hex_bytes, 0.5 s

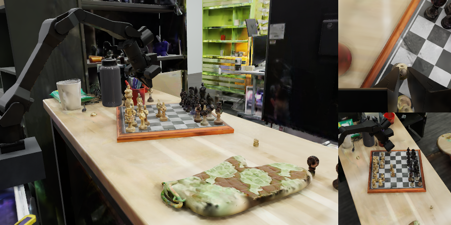R -85 212 1134, 35 89 29, 64 -1 -77, 7. Camera 324, 0 28 96, 100 1 0

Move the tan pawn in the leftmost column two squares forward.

8A78758CC800800800FC9
